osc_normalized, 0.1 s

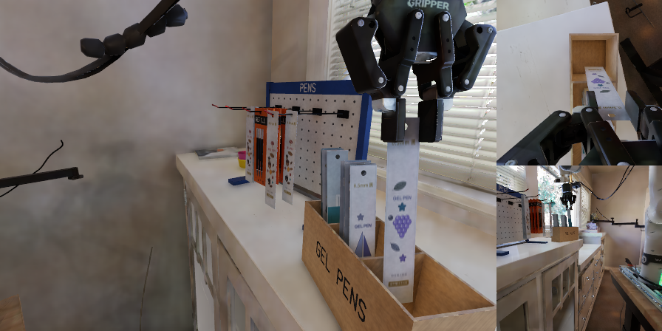R 436 -385 238, -11 -14 -98, -82 57 1, 33. Camera 163 -463 272, 66 70 -27, 73 -68 0

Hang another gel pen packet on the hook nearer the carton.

[0.000, 0.000, 0.000, 0.000, 0.000, 0.000, 0.56]
